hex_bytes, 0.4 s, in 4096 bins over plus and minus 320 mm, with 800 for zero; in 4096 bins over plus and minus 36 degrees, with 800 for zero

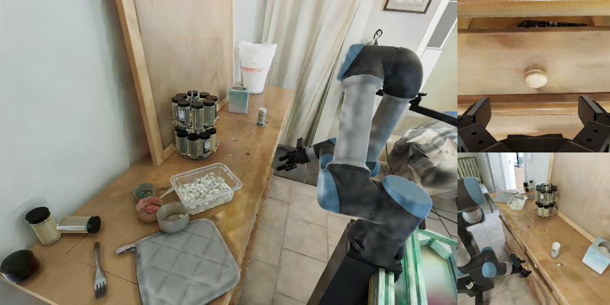R 300 653 942, -76 59 26, 32 0 95, 85. Camera 806, 3 54 84, 100 -6 0

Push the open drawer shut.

done
